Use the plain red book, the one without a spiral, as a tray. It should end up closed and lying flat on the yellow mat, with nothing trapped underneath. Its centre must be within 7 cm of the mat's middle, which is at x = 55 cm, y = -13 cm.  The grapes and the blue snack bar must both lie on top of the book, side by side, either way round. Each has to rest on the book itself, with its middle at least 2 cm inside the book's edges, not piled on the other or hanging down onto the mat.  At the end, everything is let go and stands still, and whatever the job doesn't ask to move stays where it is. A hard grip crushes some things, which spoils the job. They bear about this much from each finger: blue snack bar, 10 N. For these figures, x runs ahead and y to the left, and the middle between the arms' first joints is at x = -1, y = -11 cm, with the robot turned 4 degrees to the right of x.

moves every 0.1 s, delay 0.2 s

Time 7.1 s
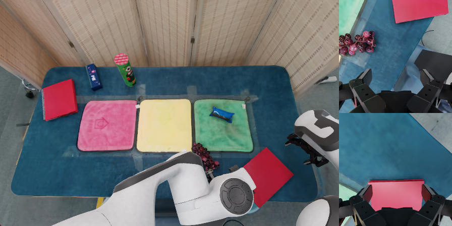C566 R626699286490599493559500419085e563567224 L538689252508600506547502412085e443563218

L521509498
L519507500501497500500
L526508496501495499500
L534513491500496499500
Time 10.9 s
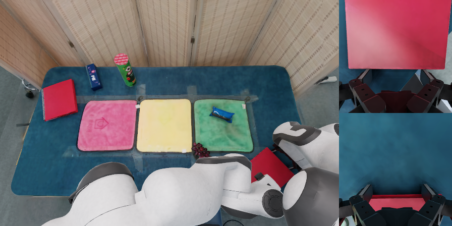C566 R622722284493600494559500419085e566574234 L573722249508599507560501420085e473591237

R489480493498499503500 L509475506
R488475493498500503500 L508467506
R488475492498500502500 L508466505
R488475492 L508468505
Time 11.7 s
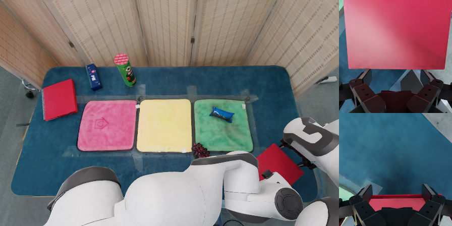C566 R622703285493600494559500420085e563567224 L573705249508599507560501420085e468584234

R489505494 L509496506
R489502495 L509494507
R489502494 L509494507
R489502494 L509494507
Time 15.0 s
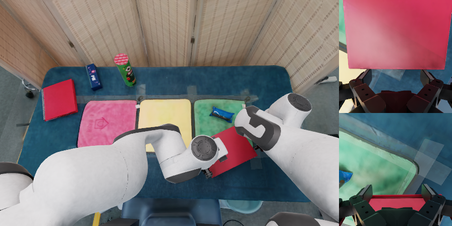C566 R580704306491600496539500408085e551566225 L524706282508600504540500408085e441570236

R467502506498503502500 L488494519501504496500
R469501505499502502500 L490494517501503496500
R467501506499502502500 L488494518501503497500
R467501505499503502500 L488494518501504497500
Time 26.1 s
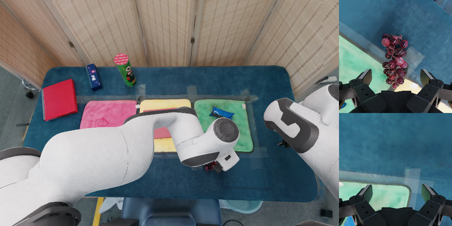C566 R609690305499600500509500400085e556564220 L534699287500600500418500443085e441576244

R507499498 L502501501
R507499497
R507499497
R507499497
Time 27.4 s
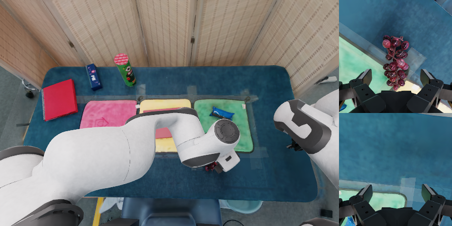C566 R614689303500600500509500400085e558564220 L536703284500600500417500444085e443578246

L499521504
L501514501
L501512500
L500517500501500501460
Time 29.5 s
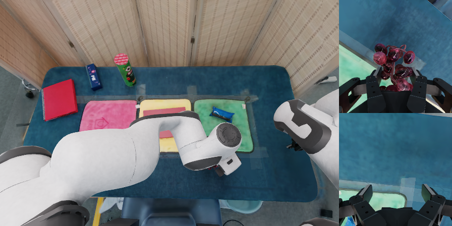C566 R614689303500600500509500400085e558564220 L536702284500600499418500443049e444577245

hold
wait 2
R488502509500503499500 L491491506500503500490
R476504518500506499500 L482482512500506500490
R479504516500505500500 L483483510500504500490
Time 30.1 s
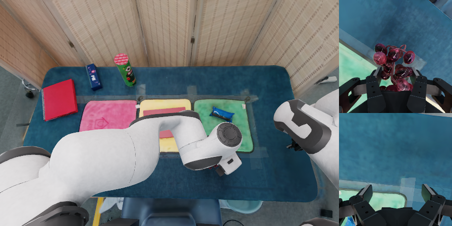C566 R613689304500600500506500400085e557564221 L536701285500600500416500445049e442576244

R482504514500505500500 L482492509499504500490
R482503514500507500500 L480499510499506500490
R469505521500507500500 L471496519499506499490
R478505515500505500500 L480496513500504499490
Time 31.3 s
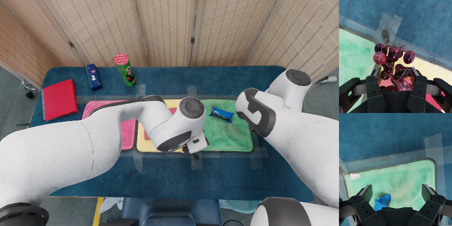C566 R585694324500600499479500402085e550569231 L509696303499600500406499466049e430571241

R483504513500505500500 L485500510500504499490
R481503515501507500500 L481500512500505499490
R469505522500508500500 L470499520500506500490
R478504514500505500500 L479500513500504500490
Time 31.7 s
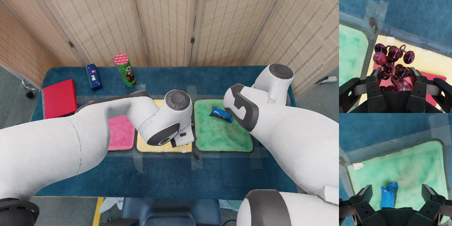C566 R576696331501600500470500405085e547571234 L500696309500600500404500473049e426571241

R484502513500505500500 L485500509500504499490
R482502516501507500500 L482500512500506499490
R469505522500507500500 L469500521500506499490
R478505515500504500500 L480500514499503500490
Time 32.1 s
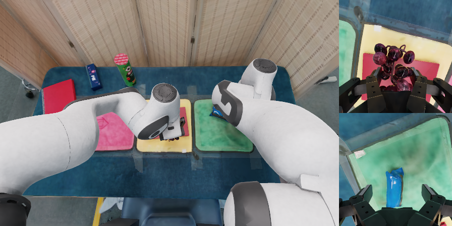C566 R566697338501600500461500408085e544574238 L491695315500600500402500481049e423571241

R496501505 L487506510499503500490
R506497498 L484512512500506500490
R501498498 L473515520500506499490
R497499499 L481525514500503499490
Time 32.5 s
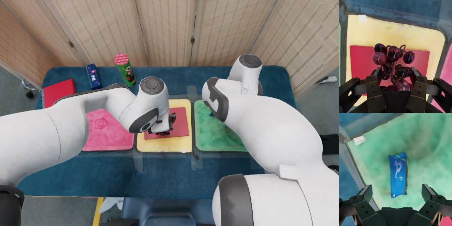C566 R561699341501600500458500409085e541576241 L480698323499600500401499489049e419573245

L494531506
L502526501501501500490
L500519503
L498515504
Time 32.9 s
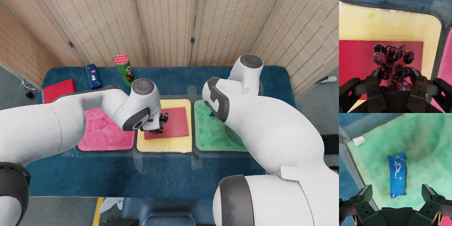C566 R561699341501600500458500409085e541576241 L477709325500600499400500492049e417577249

L501517501
L503516500
L500507502500500500526
L500501502500500500526
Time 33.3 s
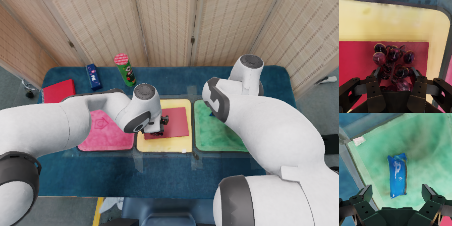C566 R561699341501600500458500409085e541576241 L476715325500600499400500492049e417580253

L500500501500500500526
L500500500500500499518
L500501499500500499509
L501501499
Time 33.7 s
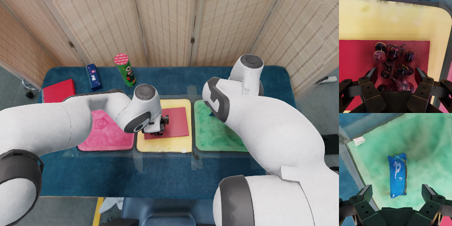C566 R561699341501600500458500409085e541576241 L476715326500600500400500492075e417581253

L501491499
L501481500
L498471500
L498471498
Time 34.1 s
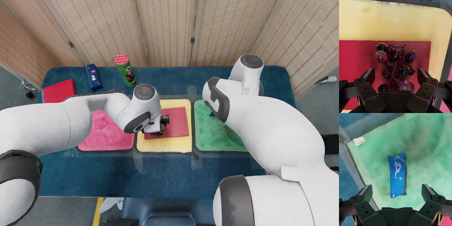C566 R561699341501600500458500409085e541576241 L476710326500600500400500492074e417578251

L499476498
L499488498
L499491498500500500510
L500490499500500500510
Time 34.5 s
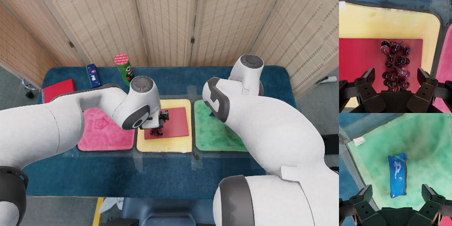C566 R561699341501600500458500409085e541576241 L476702326500600500400500492076e417574246

L499486499500500500507
L499489499
L499493499
L499493499
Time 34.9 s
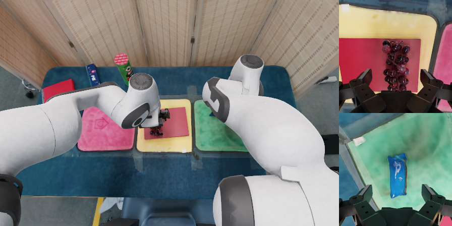C566 R561699341501600500458500409085e541576241 L476698326500600500400500492084e417573244

L499491499
L499491499
L499494499
L499498499
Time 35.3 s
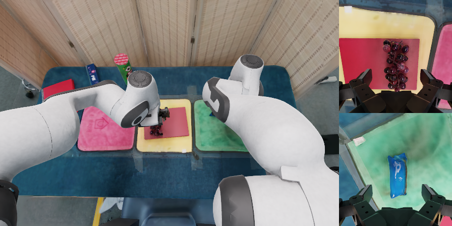C566 R561699341501600500458500409085e541576241 L476695326500600500400500492084e418571242

hold
hold
hold
R499512499500500500489 L488498501
R499524498500500501489 L476496503
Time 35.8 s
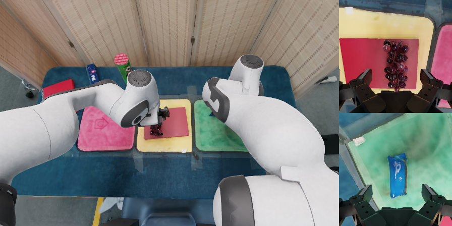C566 R561699341501600500458500409085e541577242 L476694326500600500400500492084e417571241

R499532499500500500491 L466495504
R499530500 L466495503
R498521501500499501500 L474496502
R499516501 L473495503
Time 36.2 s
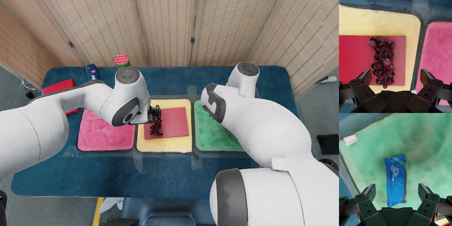C566 R560710340501600500458500409074e541580245 L464693327500600499400500492084e415569238

R501515501 L471495503
R500513502 L472496502
R498512502500500500468 L471496503
R499510502500500500468 L471496503
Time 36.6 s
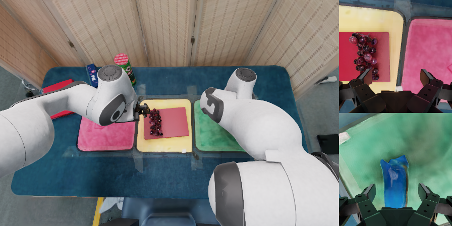C566 R560716340500600499459500409072e541583248 L450690329500600499400500492084e413567234

R500508501500500500471 L471496503
R500505501500500500481 L485498501
R500502502500500500491
L504500500
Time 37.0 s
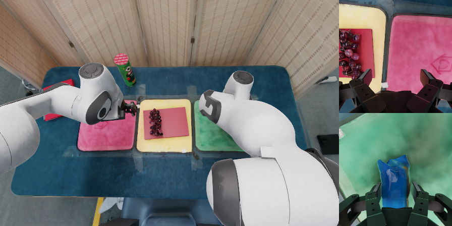C566 R560719340501600500459500409042e541584249 L441689330500600500400500492084e412566233

hold
hold
hold
R499487500
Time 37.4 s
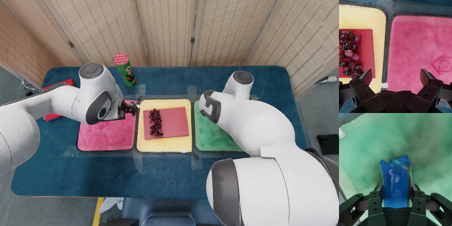C566 R560719340501600500459500409042e541584249 L442689330500600500400500492084e412566233

R500475500
R500475499
R501481498
R500488498
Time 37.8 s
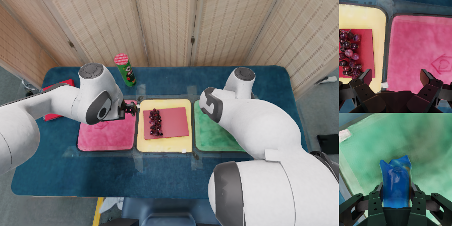C566 R560711341500600500459500409042e541582247 L442689330500600500400500492084e412566233

R499485499
R500484498
R501489498
R500493498
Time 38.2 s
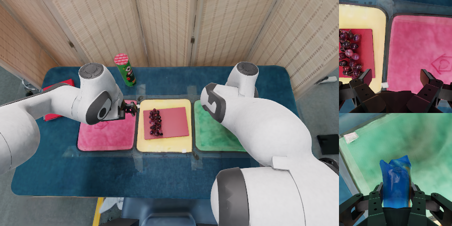C566 R560705341500600500459500409042e541579244 L442689330500600500400500492084e412566233

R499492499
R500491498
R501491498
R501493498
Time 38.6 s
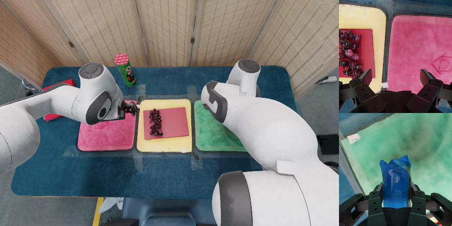C566 R560702341500600500459500409042e542577242 L442689330500600500400500492084e412566233

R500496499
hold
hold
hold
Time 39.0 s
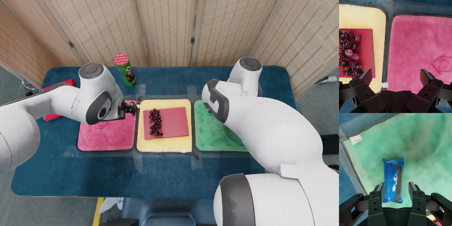C566 R560701341500600500459500409042e542576241 L442689330500600500400500492084e412566233

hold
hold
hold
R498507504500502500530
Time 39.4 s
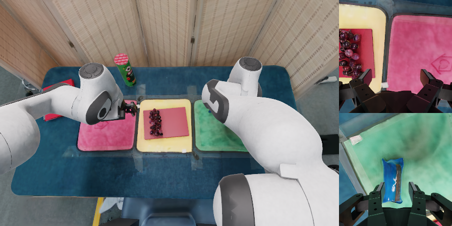C566 R560701341500600499459500409042e542577242 L442689330500600500400500492084e412566233

R496515510500504500530
R495525512500504500527
R496527509501502501518
R498522505501501501509
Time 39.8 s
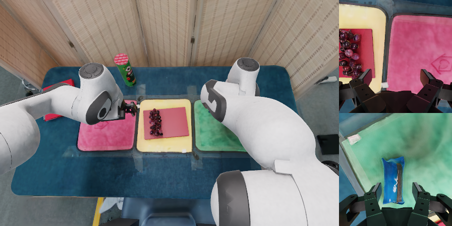C566 R559706343501600499455499411063e541579244 L442689330500600500400500492084e412566233

R499516503
R499513502
R499512502
R500510502
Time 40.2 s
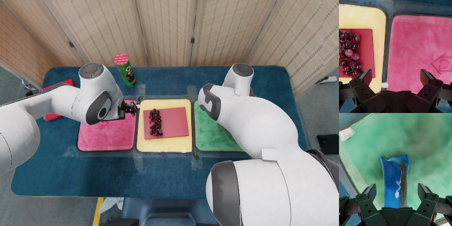C566 R558715344501600499454500411072e540584249 L442689330500600500400500492084e412566233

R500507502
R499507502
R499508502
R500509502
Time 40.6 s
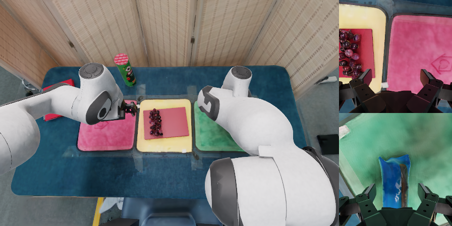C566 R558717344501600499454500411072e540586250 L442689330500600500400500492084e412566233

R500508502
R499504502500500501473
R499502502500500501473
R500501502500500500475
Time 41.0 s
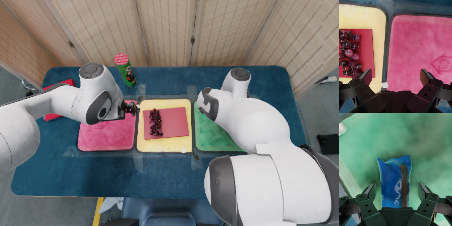C566 R558719344500600499454500411069e540587251 L442689330500600500400500492084e412566233

R500501501500500500485
R500501501500500500495
hold
hold
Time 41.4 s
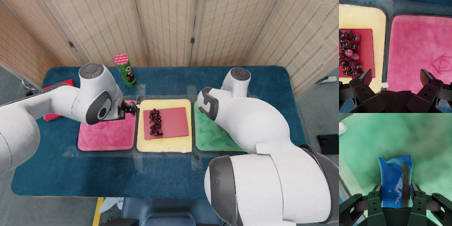C566 R558719344500600499454500411044e540587251 L442689330500600500400500492084e412566233

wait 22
R500501500500500500507
R500501500500500500507
R500501500501500500505
hold
hold
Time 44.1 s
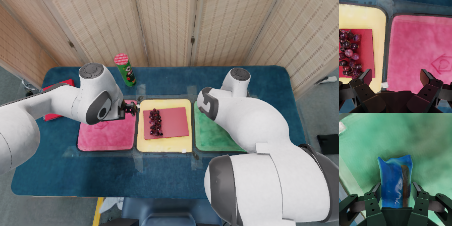C566 R559720344500600500454500411051e541587252 L442689330500600500400500492084e412566233

hold
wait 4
R499500500500500500491
R499500500500500500491
R500500500500500500493
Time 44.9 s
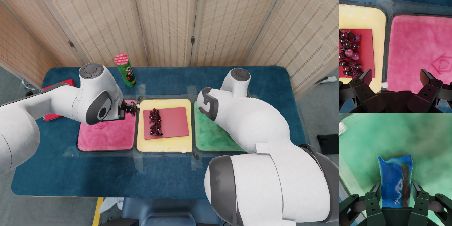C566 R558720344500600500454500411049e541587251 L442689330500600500400500492084e412566233

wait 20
R500494499
R500487499
R500481499
R500476498
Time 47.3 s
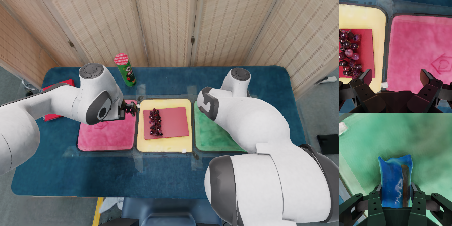C566 R558719344500600500454500411042e541586251 L442689330500600500400500492084e412566233

R500485498
R500494498
R501498499
R501497500
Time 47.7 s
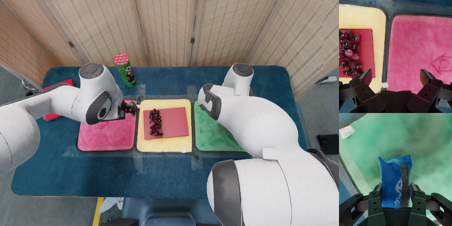C566 R558713344500600500454500411042e541584249 L442689330500600500400500492084e412566233

R501495500
R500497499
R500498499
hold
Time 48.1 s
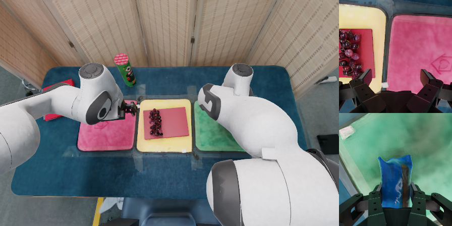C566 R558713344500600500454500411042e541583249 L442689330500600500400500492084e412566233

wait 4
R490493498500506500500
R479486496500512500500
R468484493500516500500
R466488492500517500500
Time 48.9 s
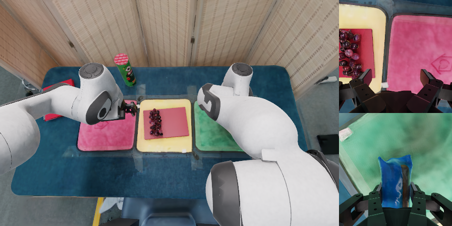C566 R554710344500600500446500416042e539582247 L442689330500600500400500492084e412566233

R482496495500510500500
R481499497500510500500
R475500496500515500500
R475500495500510500500
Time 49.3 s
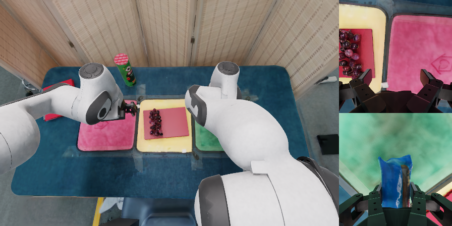C566 R544707341500600500430500428042e534579243 L442689330500600500400500492084e412566233

R473499495501510500500
R477500495501515500500
R479500496500510500500
R473501496500510500500
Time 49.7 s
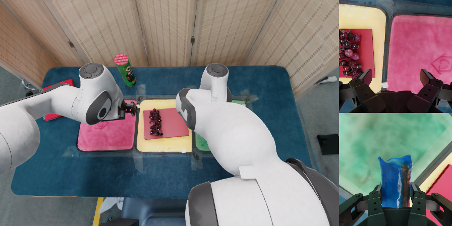C566 R531707338501600500417500444042e529578241 L442689330500600500400500492084e412566233

R475500496500516500500
R478501496500511500500
R474501495500510500500
R475500495500515501500
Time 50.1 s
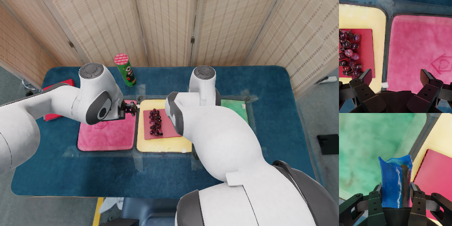C566 R521707337501600499409500457042e526578239 L442689330500600500400500492084e412566233

R478500497501510500500
R474500496500510500500
R474501495500515500500
R478501496500510500500
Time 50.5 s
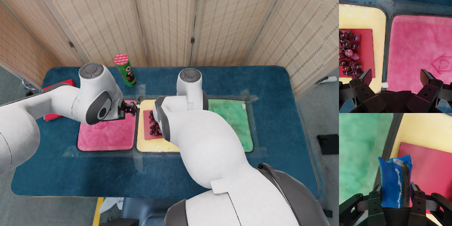C566 R510706334500600499402500478042e521578237 L442689330500600500400500492084e412566233

R480509498500508500500
R485516499500510500500
R488520500501506500500
R491518501
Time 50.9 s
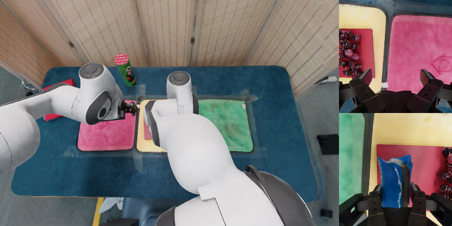C566 R502710333500600499400500492042e517580237 L442689330500600500400500492084e412566233

R500514502
R503512503
R498507502500500501520
R497503501500500500520
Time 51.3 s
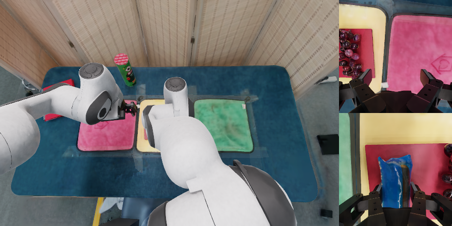C566 R502715333501600500400501493042e515582239 L442689330500600500400500492084e412566233

R498500502500500500517
R500500501500500500508
hold
hold
